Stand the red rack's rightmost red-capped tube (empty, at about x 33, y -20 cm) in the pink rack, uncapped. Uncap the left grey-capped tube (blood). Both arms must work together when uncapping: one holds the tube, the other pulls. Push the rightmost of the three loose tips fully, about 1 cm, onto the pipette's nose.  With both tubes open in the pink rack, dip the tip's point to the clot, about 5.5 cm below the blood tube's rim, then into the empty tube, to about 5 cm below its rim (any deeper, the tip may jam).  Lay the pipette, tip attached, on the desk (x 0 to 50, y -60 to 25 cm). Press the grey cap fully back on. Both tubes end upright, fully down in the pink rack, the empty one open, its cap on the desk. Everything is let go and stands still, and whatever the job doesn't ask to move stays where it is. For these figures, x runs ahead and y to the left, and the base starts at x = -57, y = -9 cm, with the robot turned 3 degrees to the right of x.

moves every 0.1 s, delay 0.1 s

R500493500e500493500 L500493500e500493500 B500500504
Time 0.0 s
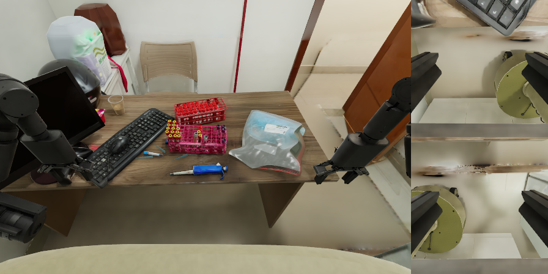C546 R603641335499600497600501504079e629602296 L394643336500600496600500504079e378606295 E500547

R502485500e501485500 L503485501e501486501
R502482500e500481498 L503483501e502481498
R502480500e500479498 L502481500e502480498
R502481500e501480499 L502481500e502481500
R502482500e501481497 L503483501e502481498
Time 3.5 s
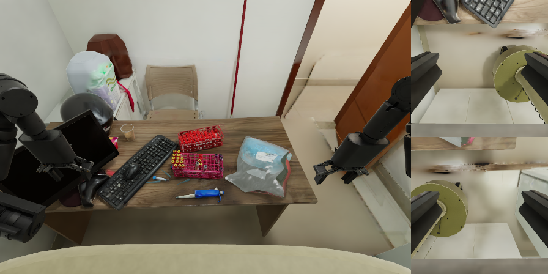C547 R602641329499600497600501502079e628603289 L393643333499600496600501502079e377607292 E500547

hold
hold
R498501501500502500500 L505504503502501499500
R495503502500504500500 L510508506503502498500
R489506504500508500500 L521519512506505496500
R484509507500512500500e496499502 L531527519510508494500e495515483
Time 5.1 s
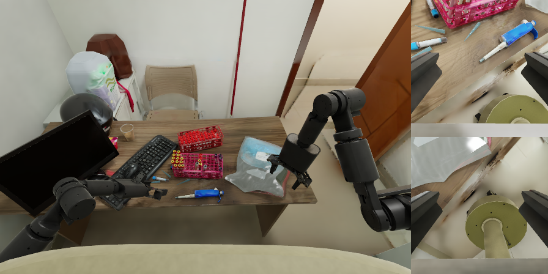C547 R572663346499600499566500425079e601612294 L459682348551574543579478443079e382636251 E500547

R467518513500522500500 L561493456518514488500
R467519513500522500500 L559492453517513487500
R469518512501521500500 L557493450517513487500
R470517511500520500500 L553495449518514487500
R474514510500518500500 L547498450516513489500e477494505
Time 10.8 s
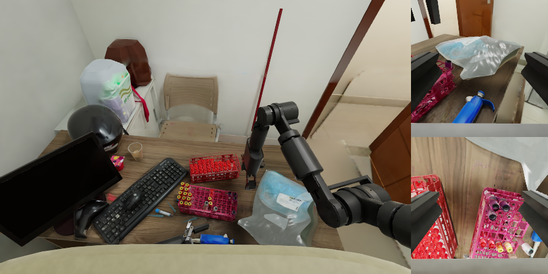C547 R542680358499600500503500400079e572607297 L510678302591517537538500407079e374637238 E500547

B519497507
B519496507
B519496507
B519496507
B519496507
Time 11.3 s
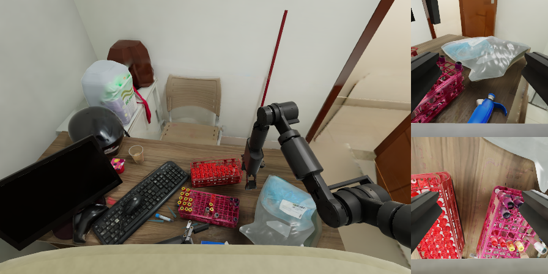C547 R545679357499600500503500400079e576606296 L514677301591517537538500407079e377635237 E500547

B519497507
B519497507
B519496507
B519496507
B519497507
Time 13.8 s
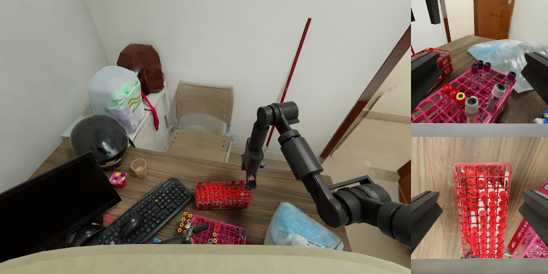C547 R541678356499600500503500400079e572605294 L510676300591517537537500407079e373634236 E500547

hold
R501505500500500500487
R501510500500500500487
R501514499499500500472
R501516499499500500484
R500517499500500500475
R500517500500499500487e507502500
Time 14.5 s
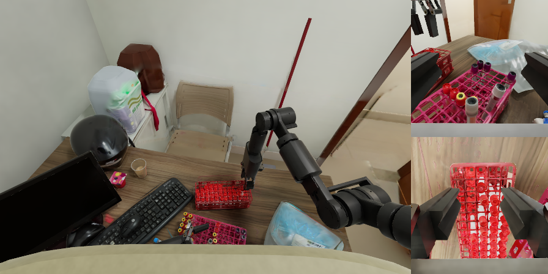C547 R541685356499600499503499400041e572606294 L510676300591517537537500407079e373634236 E500547

R501517500500499500487e507501501
R501517500
R500514500
R500511499
R500509500
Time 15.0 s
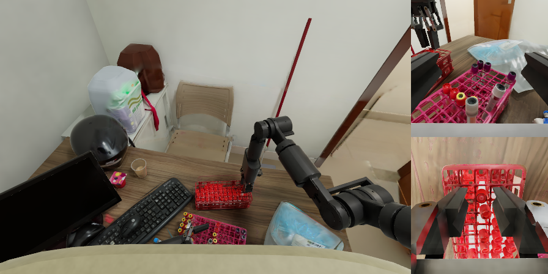C547 R542693356499600499504499400028e574606294 L510676300591517537537500407079e373634236 E500547

R500507500
R500503500
hold
R500500500500500500473
R500500500500500500473
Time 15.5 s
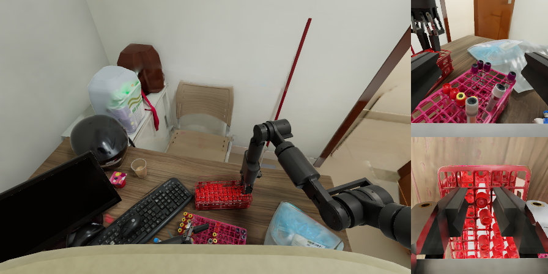C547 R542696355500600499504499400016e574607294 L510676300591517537537500407079e373634236 E500547

R500500500500500500485
R500499500500500500490
R500499500500500500490
R500500500500500500490
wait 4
R500494500
R500487500
R500476500
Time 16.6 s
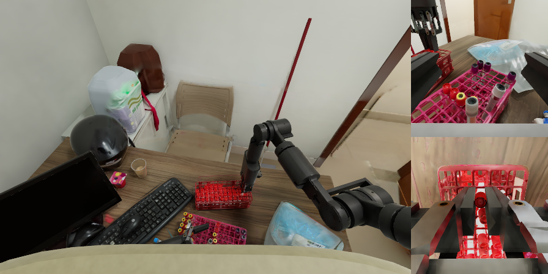C547 R542693355500600499504499400010e574606294 L510676300591517537537500407079e373634236 E500547

R500467500
R500462499
R500459500
R498460494500496500491
R496461489500492500491e508494506
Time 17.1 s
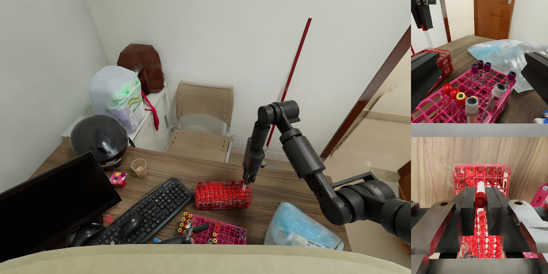C547 R541673355499600499506499400010e575605295 L510676300591517537537500407079e373634236 E500547

R491479476500481500491e511505499
R488497465500471500491
R487503459499469500491
R487504458499469500491
R486505459500469500491
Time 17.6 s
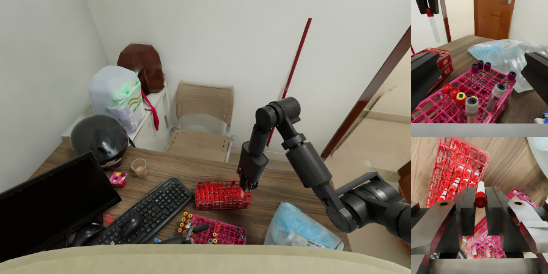C547 R536668340499600499548500412010e579609293 L510676300591517537537500407079e373634236 E500547

R486504460500469500491
R487504458499468500491
R487504459500469500491
R487504461500470500491
R487503464500472500491
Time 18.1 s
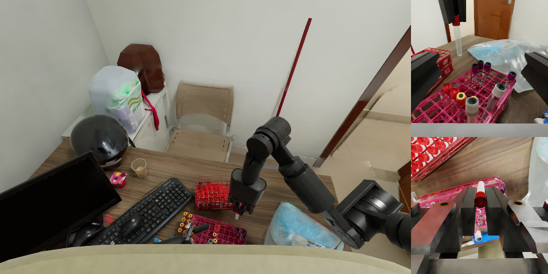C547 R528670317500600500592500460010e582615287 L510676300591517537537500407079e373634236 E500547

R490503470500478500491
R493503476499482500491
R495501484499488500491
R497500491500493500491
R499500496500497500491
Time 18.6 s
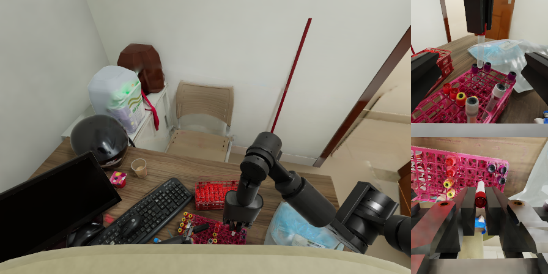C547 R524671306500600499599500489010e582616285 L510676300591517537537500407079e373634236 E500547

hold
hold
hold
L505501501502500501460
L511503501504501502460
L517504505502501501460
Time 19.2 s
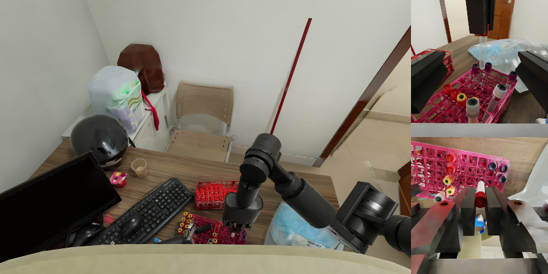C547 R524672305500600499599500489010e582616285 L511677300591517537537503407060e374635237 E500547

L521504508500500500480
L522503509
L522503509500500500505
L520502509
L518502508
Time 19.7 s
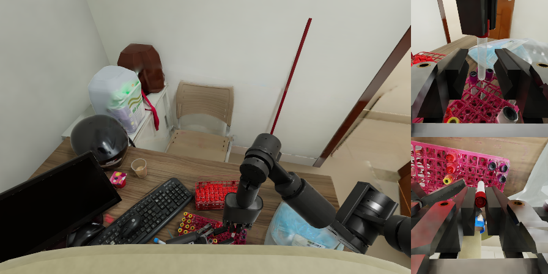C547 R524672305500600499599500489010e582616285 L522679304591518537536504407028e384637240 E500547

L513501505
L508501503
L504500502
hold
L500500500500500500472
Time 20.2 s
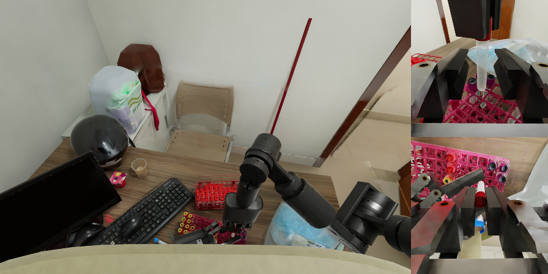C547 R524672305500600499599500489010e582616285 L527680306591518536536504407028e390638242 E500547

L500500500500500500472
L500500500500500500483
L500500500500500500491
L500500500500500500491
L500500500500500500491
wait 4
R499497500
R500494500
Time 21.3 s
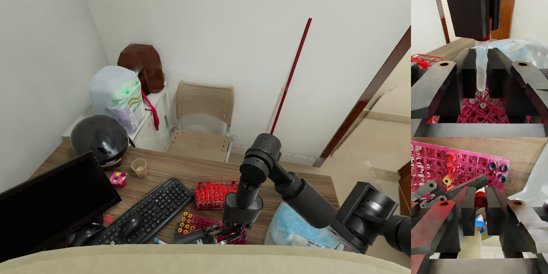C547 R524671305500600499599500490010e582616285 L527680306592518536536504407010e390638242 E500547

R500492499
R499491499
R499488500
R500486500
R500488500
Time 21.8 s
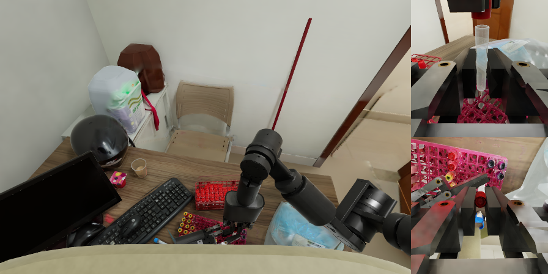C547 R524666304500600499599500490010e581615286 L527680305592518536536504407010e390638242 E500547

R500490500
R500494500
hold
hold
hold
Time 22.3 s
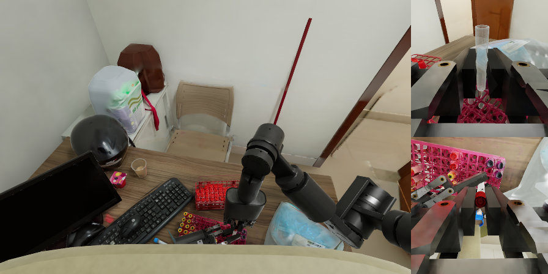C547 R524663304500600499600500490009e581614287 L527680305592518536536504407010e390638242 E500547

R505501504
R511503509
R524506520
R536509529
R544512535501499500491
R550514540
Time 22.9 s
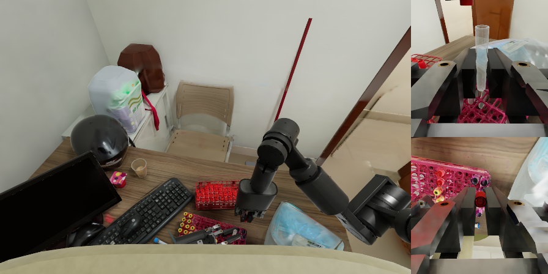C547 R536666314500600499600500491009e591614289 L527680305592518536536504407010e390638242 E500547

R547522537
R541530532
R533543525
R526553519
R521554516
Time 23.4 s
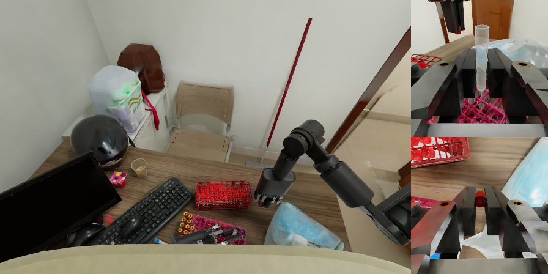C547 R557686333499600500600501491009e608615287 L527680305592518536536504407010e390638242 E500547

R517552514
R511544508
R506538504
R502528501
R500519500
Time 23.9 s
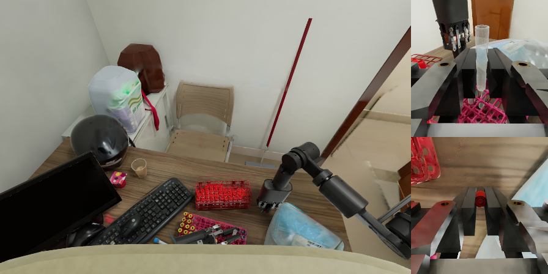C547 R563707336500600500600500491009e609618283 L527680305592518536536504407010e390638242 E500547

R500513499
R500509500
R499504500
hold
hold
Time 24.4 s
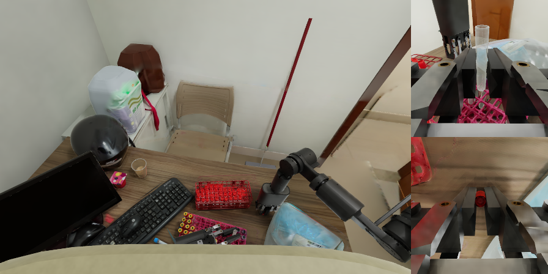C547 R563713337500600500600500491009e608619282 L527680305592518536536504407010e390638242 E500547

hold
R500500500500500500515
R500500500500500500515
R500500500500500500514
hold
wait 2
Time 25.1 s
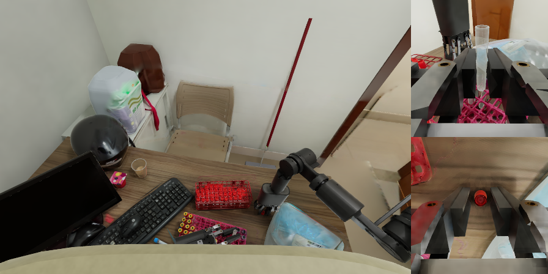C547 R563713336500600500600500491022e608619282 L527680305592518536536504407010e390638242 E500547

hold
R500496500
R500492500
R500479499
R499466499
R496452497
R493442494
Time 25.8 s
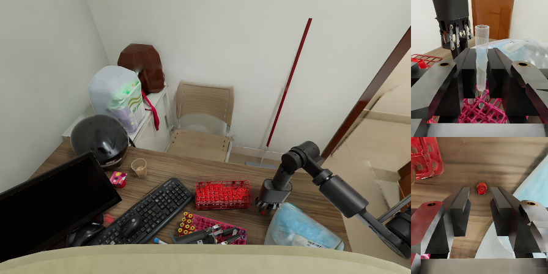C547 R562701335500600500600500491022e609617284 L527680305592518536536504407010e390638242 E500547

R491441492
R488442491
R481452485
R474458479
R466468472501499500500
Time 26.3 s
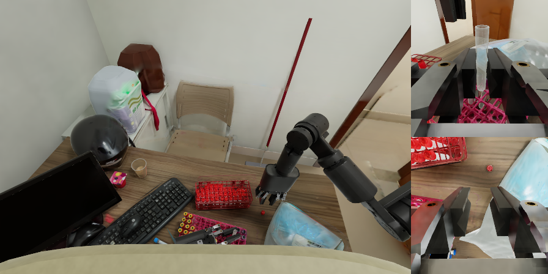C547 R554670328500600500600500490022e604612290 L527680305592518536536504407010e390638242 E500547

R459476467
R454481463502499500500
R453484462
R457488466
R463491471501499500500
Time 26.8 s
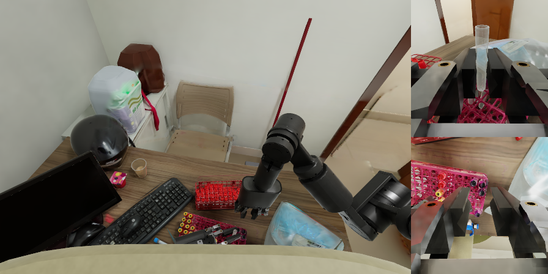C547 R532661311500600502600500491022e589612290 L527680305592518536536504407010e390638242 E500547

R477503482
R489514492
R496516497
R499512499
R500506500
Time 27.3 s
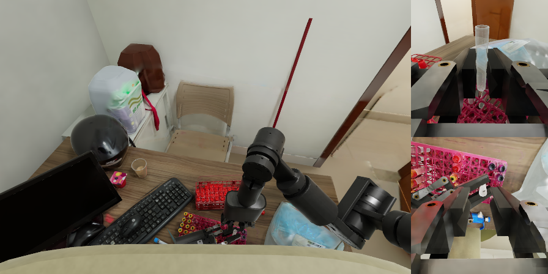C547 R524664305500600503600501491022e581614287 L527680305592518536536504407010e390638242 E500547

hold
hold
hold
R502505498
R504510497
R503512498
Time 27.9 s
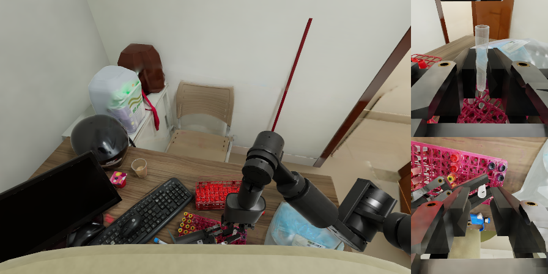C547 R524667304500600503600500491022e582615286 L527680305592518536536504407010e390638242 E500547

R501512500
R500510501
R500508500
R500504500
hold
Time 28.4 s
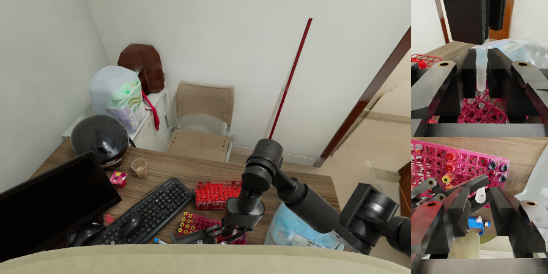C547 R524672304500600503600501491022e584617284 L527680305592518536536504407010e390638242 E500547

R500499500500500500495
R500499500500500500495
R500500500500500500494
R500500500500500500494
R500500500500500500495
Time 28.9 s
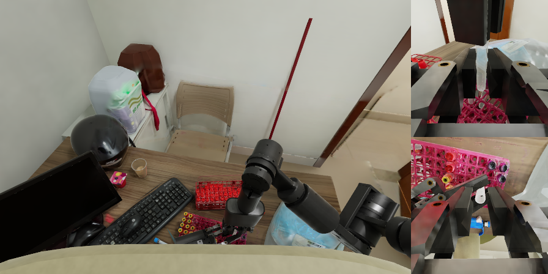C547 R524672304500600503600500491016e584617284 L527680305592518536536504407010e390638242 E500547

R500500500500500500495
R500499500500500500495
R500499500500500500495
R500500500500500500495
hold
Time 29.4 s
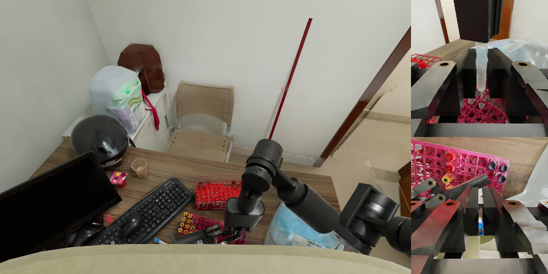C547 R524672304500600503600501491004e584617284 L527680305592518536536504407010e390638242 E500547

hold
hold
R500500500500500500507
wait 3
L500500500500500500523
L500500500500500500523
L500499500500500500520
L500499500500500500505
hold
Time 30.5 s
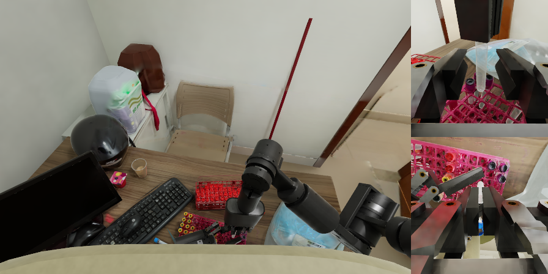C547 R524672304500600503600501491004e584617284 L527680305592518536536504407031e389638242 E500547

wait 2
L498500499
L497499499
L485497494
L474495489
L459493483
L449493478500499500500
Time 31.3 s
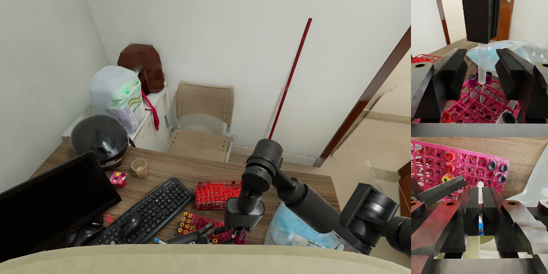C547 R524672304500600503600501491004e584617284 L517677301592517536536504407031e383636234 E500547

R497502499498500500500 L454503477500490500500e480490438
R494505499496500501500 L463512478500482499500
R496509500 L473521478499475498500
R499512500 L482527478498470497500
R500508500 L486523483499474497500
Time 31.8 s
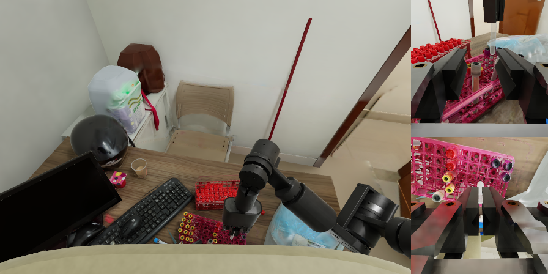C547 R523675304499600500600501491003e584618284 L498683292577515562562504422031e382631206 E500547

R500504500 L490517486499478497500
L494512491499486498500
L497506495499492498500
L499501498500496499500
hold
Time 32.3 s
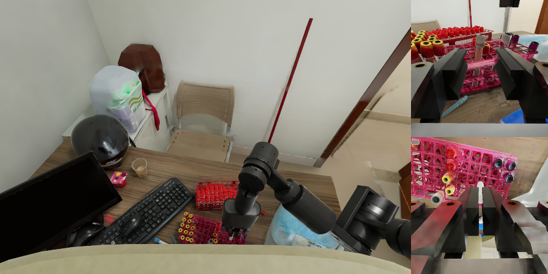C547 R523677304499600499600501491003e584618283 L495690287557513581582500443031e402627192 E500547

hold
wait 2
R501502500
R503505500
R502509499
R500511500
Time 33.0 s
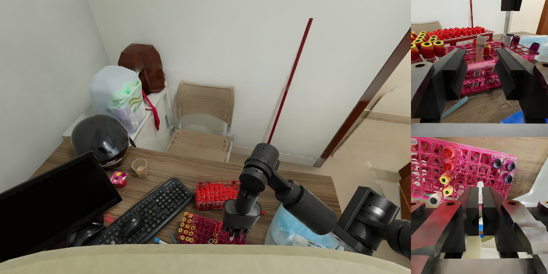C547 R524679304499600499600501491003e585619282 L495690287556513582582500443031e403627192 E500547

R500513500
R500515500
R501517500
R501519500
R500521499
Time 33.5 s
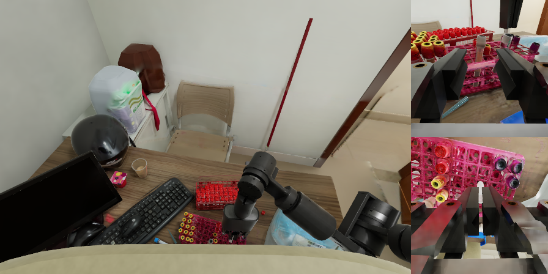C547 R524688304499600499600501491003e587621279 L495690287556513582582500443031e403627192 E500547

R500521500
R500515500
R500511500
R500508500
R500506500
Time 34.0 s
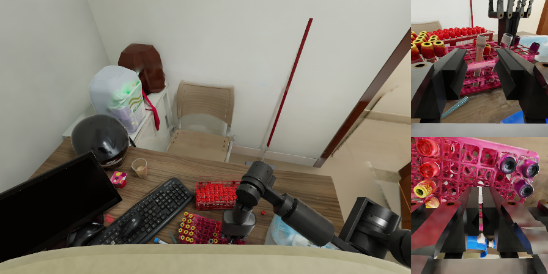C547 R523695304499600499600501491003e587623277 L495690287556513582582500443031e403627192 E500547

R500503499
hold
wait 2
R500500500500500500515
R500500500500500500515
R500500500500500499512
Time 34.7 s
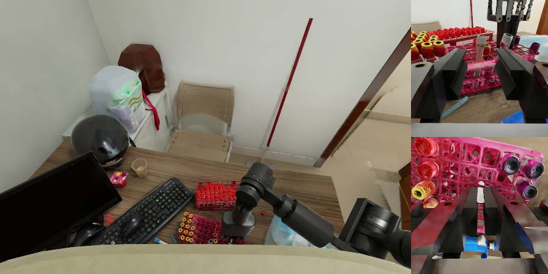C547 R523696304498600500600502491010e587623277 L495690287556513582582500443031e403627192 E500547

hold
hold
hold
hold
R501498500
R501496500
